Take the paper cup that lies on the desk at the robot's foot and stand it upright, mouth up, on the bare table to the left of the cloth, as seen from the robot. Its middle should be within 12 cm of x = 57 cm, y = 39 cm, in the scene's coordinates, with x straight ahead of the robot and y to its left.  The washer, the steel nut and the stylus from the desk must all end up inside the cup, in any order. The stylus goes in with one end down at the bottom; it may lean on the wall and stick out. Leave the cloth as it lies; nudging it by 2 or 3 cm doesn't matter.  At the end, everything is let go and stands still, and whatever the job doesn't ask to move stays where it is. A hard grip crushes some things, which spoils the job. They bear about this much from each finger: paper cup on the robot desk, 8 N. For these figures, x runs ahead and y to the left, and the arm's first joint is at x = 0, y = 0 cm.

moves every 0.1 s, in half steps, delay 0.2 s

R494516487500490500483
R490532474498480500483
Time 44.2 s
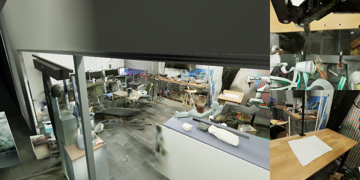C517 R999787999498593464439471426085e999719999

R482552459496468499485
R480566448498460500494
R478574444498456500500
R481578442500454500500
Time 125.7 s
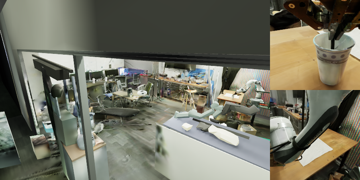C517 R999842999481575563405502469005e999726999

R496512501
R496512501
R496510501
R496510501
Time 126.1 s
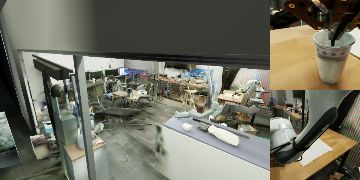C517 R999843999481575563405501470005e999727999

R496508501
R496504501
R496500501
R496498499
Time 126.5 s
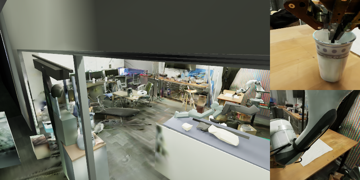C517 R999844999481575564404500471005e999727999

hold
hold
hold
hold
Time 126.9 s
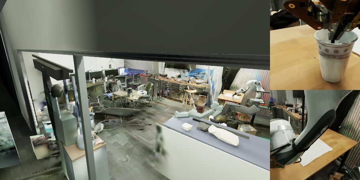C517 R999844999481575564404500471005e999727999

hold
R502500500500500500515
R502500500500500500515
R502498500500500500514
R502498500500500500505
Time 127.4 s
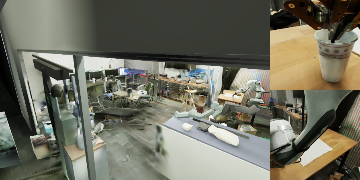C517 R999844999481575564404500471014e999727999

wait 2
R503486496
R505476491
R509446479
R513420470
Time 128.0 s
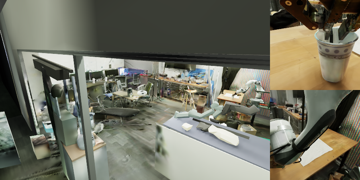C517 R999844999481575564404500471020e999727999

R520390461
R529374454
R532404464499502494500
R532442477497502493500
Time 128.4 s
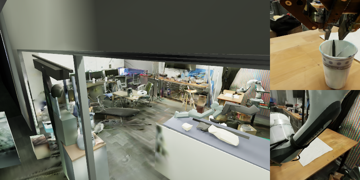C517 R999834999479574564404498471020e999725999

R530480488497502491500
R529502494497500491500
R527506496497500491500
R523504495497500493500
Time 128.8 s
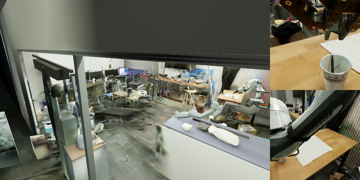C517 R999824999479573565404497471020e999721999

R519500497497500493500
R515494496
R509494497
R506494501
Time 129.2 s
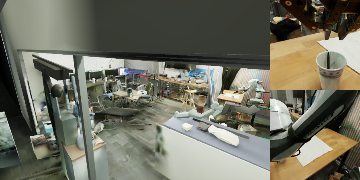C517 R999825999481574564404500471020e999721999

hold
hold
hold
R496504499
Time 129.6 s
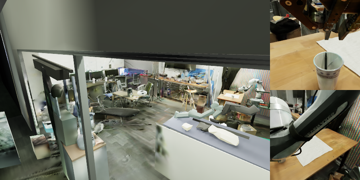C517 R999824999481575564404501471020e999720999

R496502497
R496502497
R496502499
R496502499
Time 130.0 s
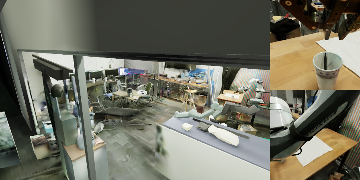C517 R999824999481575564404501471020e999720999

R496502501
R496502501
R496502501
R496502501
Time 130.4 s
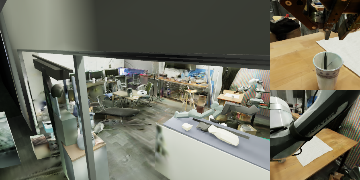C517 R999824999481575564404501471020e999720999

R496502499
R496502499
R496502499
R496502499
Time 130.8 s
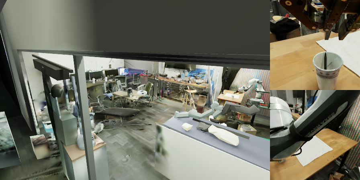C517 R999824999481575564404501471020e999720999

R496502499
R496502499
R496502499
R496500499
done
